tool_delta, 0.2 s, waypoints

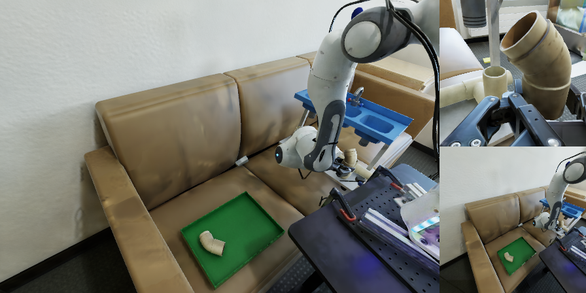R 597 621 636, 97 22 12, 13 -4 -99, 50. Camera 820, 5 66 75, 100 -7 0

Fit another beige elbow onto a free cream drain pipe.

R505489512508504494459
